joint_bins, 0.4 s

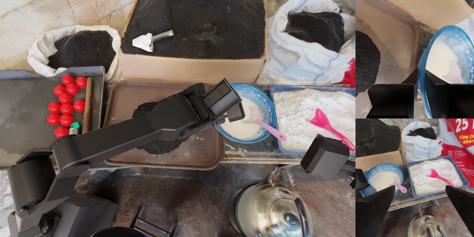R joints 1 70 73 -44 -1 0, 353 -302 271, 75 3 -66, 3 -100 -1, 86. L joints -44 128 109 -38 -10 -69, 425 -63 95, 51 -25 -82, 34 -82 46, 5. Camera 176 -31 628, 36 11 -92, 29 -96 0

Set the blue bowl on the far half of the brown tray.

128 128 128 128 128 128 255 161 97 82 145 149 154 0
